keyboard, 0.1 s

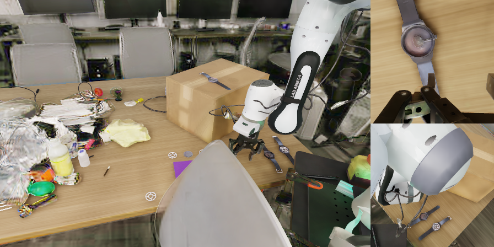R 258 654 725, -2 100 -2, 100 2 7, 59. Camera 700, 2 55 83, 100 -3 0

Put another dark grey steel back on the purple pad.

> a12 s6 q1
